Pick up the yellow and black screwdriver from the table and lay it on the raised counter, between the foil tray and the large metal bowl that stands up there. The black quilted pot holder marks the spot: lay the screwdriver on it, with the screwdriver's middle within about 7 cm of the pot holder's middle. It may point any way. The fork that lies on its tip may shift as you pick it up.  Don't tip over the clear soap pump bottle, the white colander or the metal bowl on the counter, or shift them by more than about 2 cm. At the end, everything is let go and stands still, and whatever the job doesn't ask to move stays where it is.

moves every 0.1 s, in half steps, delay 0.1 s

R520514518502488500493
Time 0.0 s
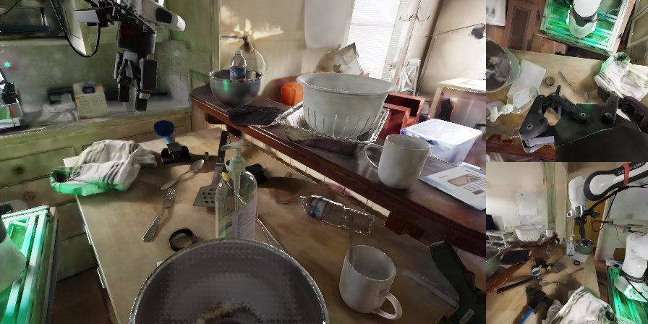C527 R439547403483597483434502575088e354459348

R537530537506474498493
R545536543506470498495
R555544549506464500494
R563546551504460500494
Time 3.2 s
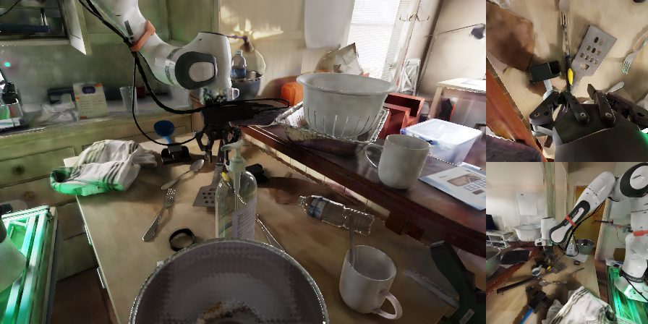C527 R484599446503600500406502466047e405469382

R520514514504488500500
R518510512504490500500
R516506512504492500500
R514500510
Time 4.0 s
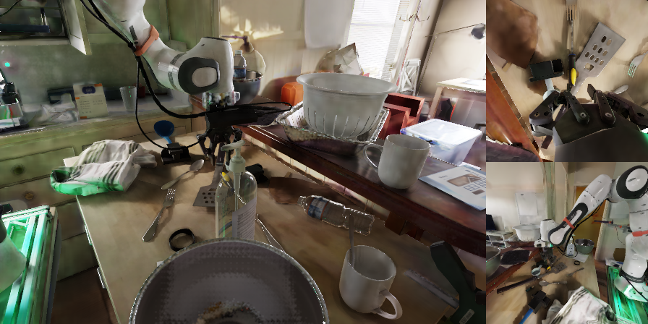C527 R486601448503600501408503461047e407471383

R506500504
R502500504
hold
hold
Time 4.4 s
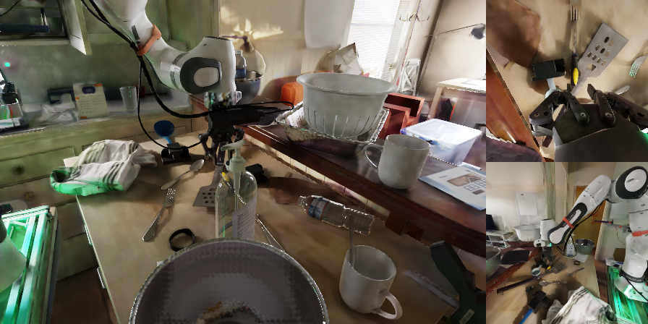C527 R487600448503600502408503461047e408471383

hold
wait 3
R502514500
R504526500
R504540502
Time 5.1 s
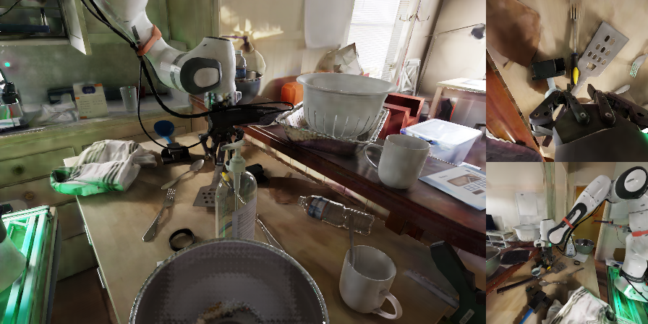C527 R487601448503600502408503461047e409472384

R506548502498498500500
R506550500
R508550500
R510546500
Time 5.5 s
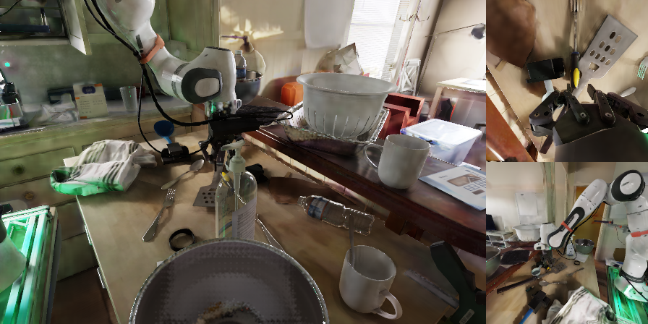C527 R487608449502600502408502460047e412474385

R510542498
R510534498
R510528496
R510518496
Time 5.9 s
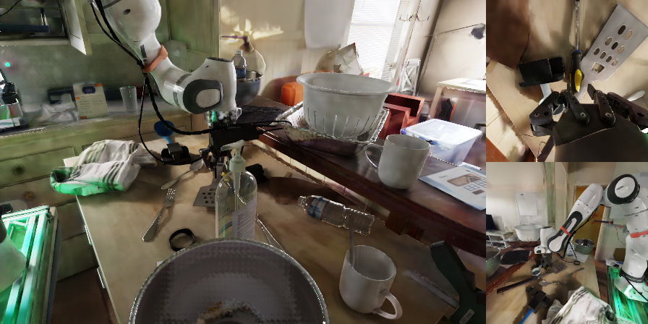C527 R487614449501600503408502461047e414477387

R510512494
R510506494498496496460
R510502492496496496460
R508502492496498496460
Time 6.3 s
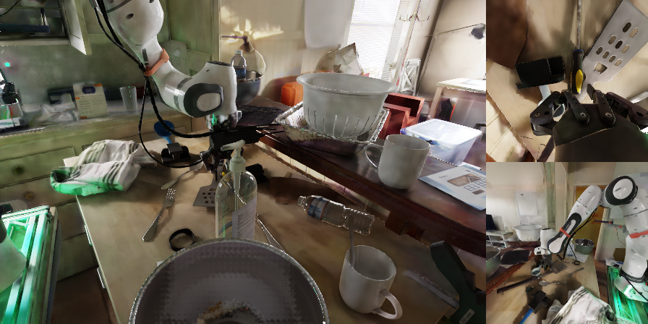C527 R487615450501600503408502460035e415478388

R508502492496498496465
R508502492496498496474
R506502492496500496474
R504500496498500498474
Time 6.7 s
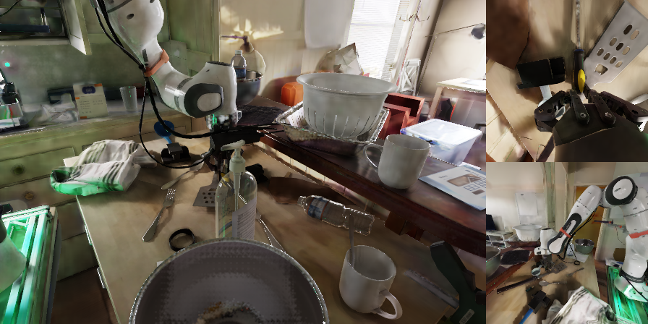C527 R488616449502600502409503459026e415478388

hold
hold
hold
hold
R496482500
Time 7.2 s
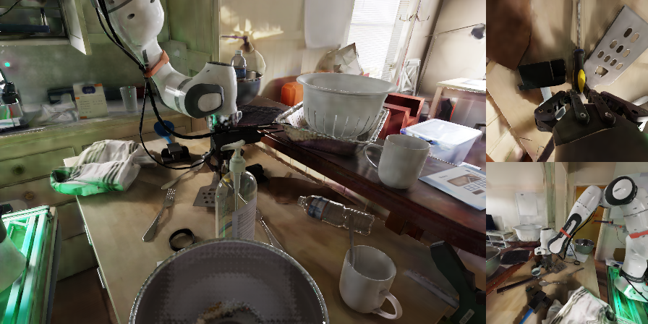C527 R488616449503600502409503459025e415478388

R494464498
R490428500
R484396500
R474366510500502500490
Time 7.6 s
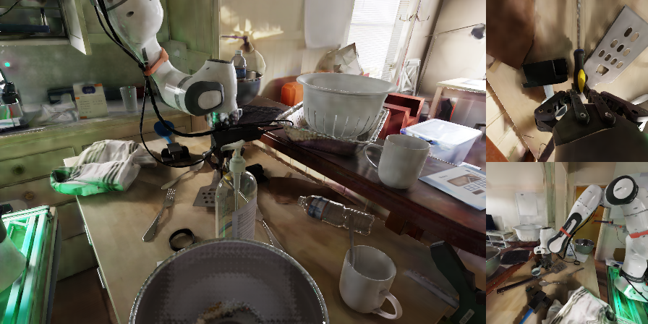C527 R489611450504600502409505459025e413476387

R462348519500502498490
R454344529502500498490
R450346533502500498490
R451352537502500498490
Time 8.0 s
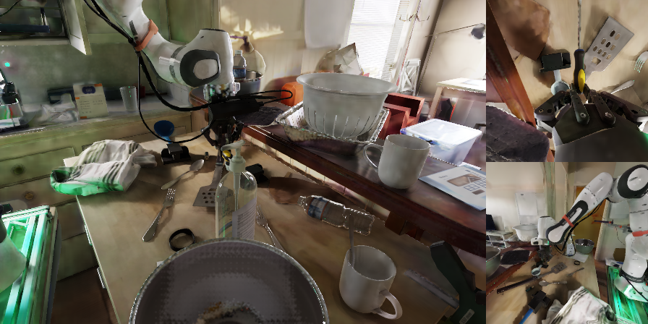C527 R487590455508600504409509459025e404469383

R457358539500500498490
R475372554500502498490
R491382566500502498490
R511414574500500498490
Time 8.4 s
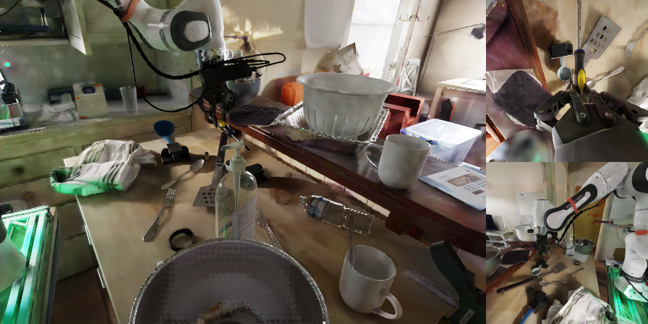C527 R484570464512599506409514460025e398466380

R527442576500500498490
R535466572
R547490575498500500490
R553504579
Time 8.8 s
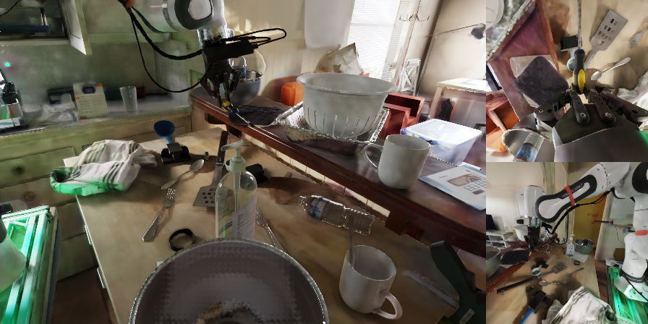C527 R489562475516598508410518460025e400468384

R555510579498500500490
R559514581
R559516581500500500490
R557514575
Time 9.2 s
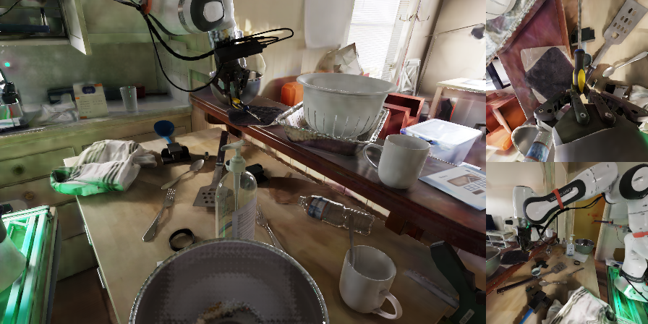C527 R497564486518598509411520460025e407475391

R543510557
R537508547498500502490
R531504540
R527502536498500500490
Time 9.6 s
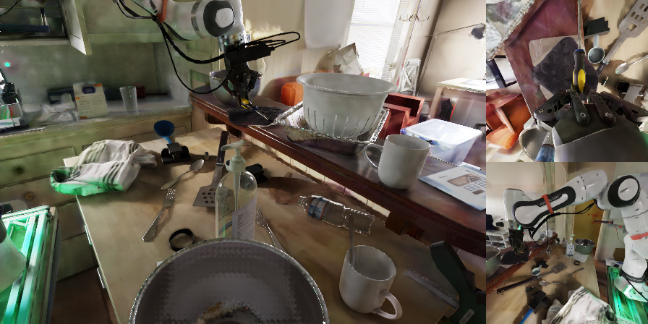C527 R504566494520598510411522460025e413482397

R524500532
R520502526
R516500520
R516500516
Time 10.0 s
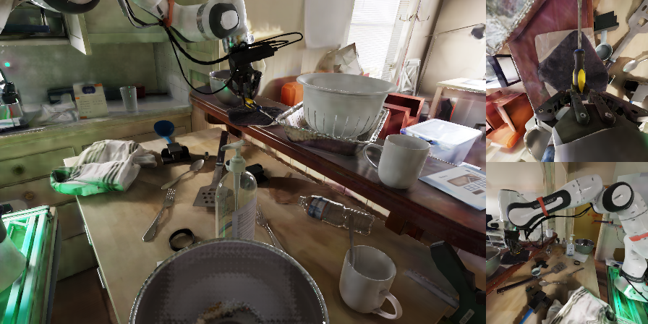C527 R507567498521597510411523460025e416487401

R514500514
R514500514498500502490
R512500514
R506498508
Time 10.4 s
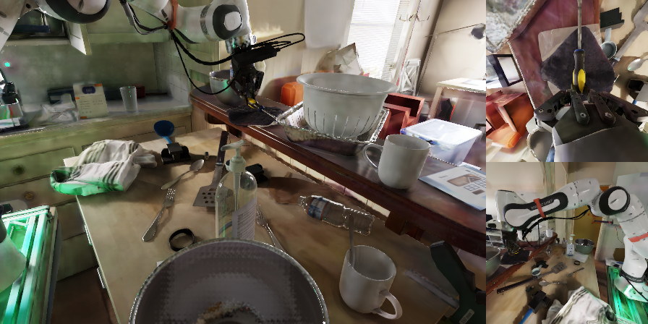C527 R509567501521597510411524460025e417490403

R502496504
R500496500
R498494496
R498494496
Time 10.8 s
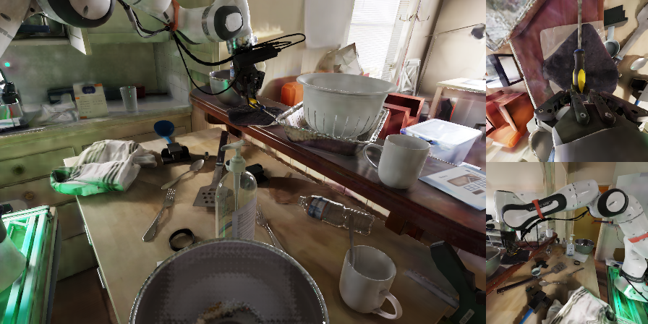C527 R510567502522597511411524461025e418491404

R498496496
R498496498
hold
hold
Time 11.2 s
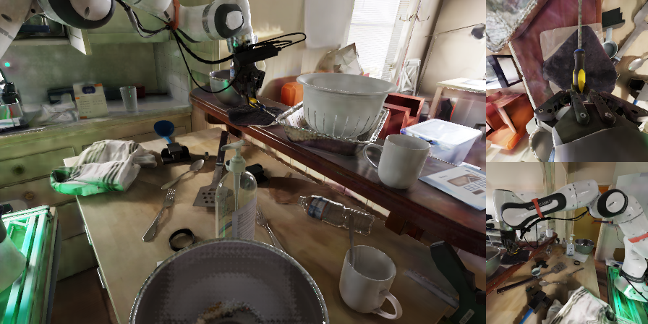C527 R510567501521597509411522461025e418492404

hold
hold
hold
hold
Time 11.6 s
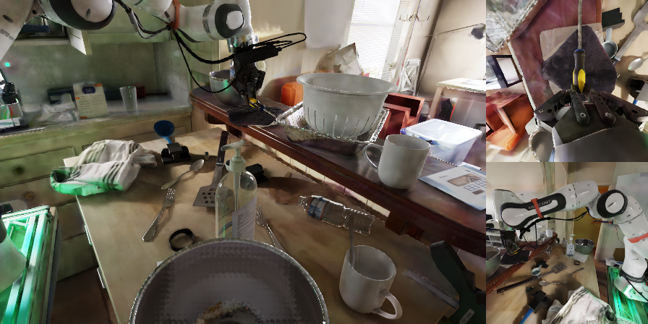C527 R510567501520598509411522461025e418493404

hold
R498504502
R500510506
R500510506
R500514508
R502516508
R502512506
R504514506
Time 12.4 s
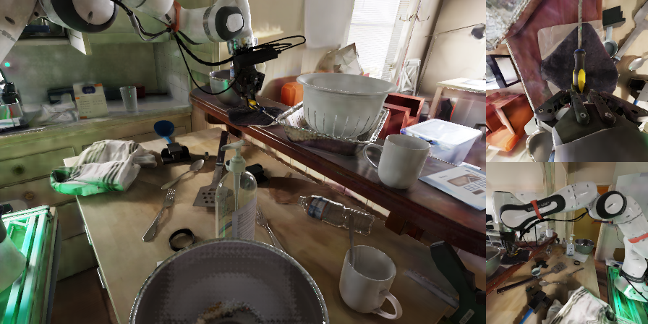C527 R509569502520598508411521460025e418493405

R504514506
R504510506
R504512506
R504514506
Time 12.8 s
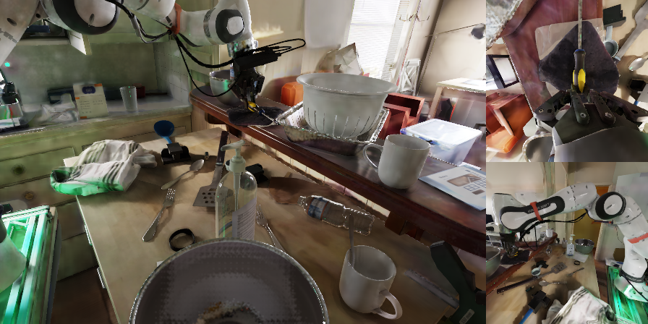C527 R509571502519598508411521460025e419494405

R506512506
R506516506
R506520508
R506518508
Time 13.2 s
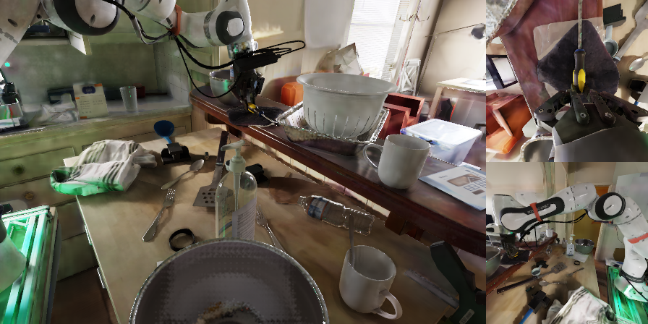C527 R509572502519598507411520460025e419495405

R506522508
R506528508
R506528508
R500500500500500500490
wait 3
R500502500500500500527
R500502500500500500527
R500502500500500500527
